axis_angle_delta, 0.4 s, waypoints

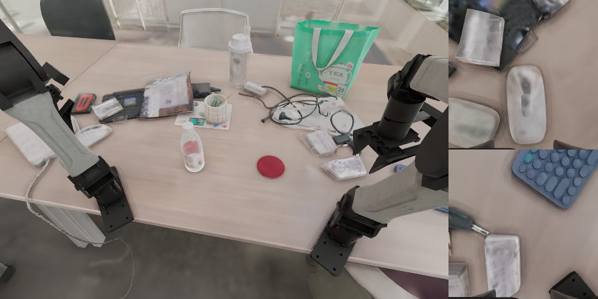R 177 -369 88, -2 -24 -97, -94 -34 10, 67. L 159 520 85, 39 -24 -89, -51 -86 1, 73. Camera -218 -49 542, 63 10 -77, 16 -99 0

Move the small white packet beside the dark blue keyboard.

right position: 1.8 0.9 0.5; rotation: 0.40 -0.92 -0.07 5.2; gripper: 6.8
left position: -0.1 0.4 0.4; rotation: 0.91 -0.34 -0.24 0.9; gripper: 7.3
